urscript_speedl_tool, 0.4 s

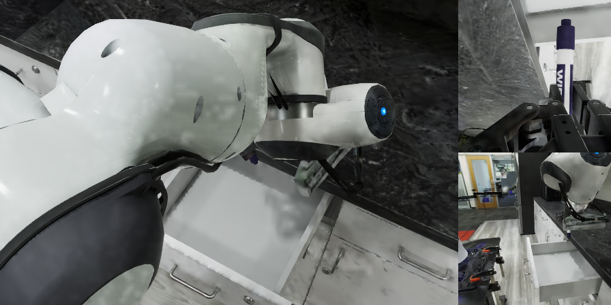R 27 703 554, -47 74 48, -67 6 -74, 16. Camera 814, 0 81 59, 100 0 0

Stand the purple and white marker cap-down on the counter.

speedl(in_tool([-0.036, -0.133, 0.052, 0.09, -0.84, 0.17]), a=5)
rq_move(255)
